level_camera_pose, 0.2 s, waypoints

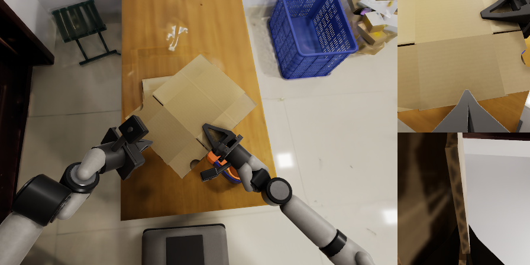R 44 603 210, -72 -1 70, 0 -100 -1, 3. L -102 563 153, 60 67 44, 59 0 -81, 0. Base. Camera 848, 4 95 31, 100 -4 0
R511651302428499570500400499003 L475641288560567544559500419000 B500500500

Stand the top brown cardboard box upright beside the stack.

R511651303428499570500400499000 L474641288560567544558500419000 B510502500
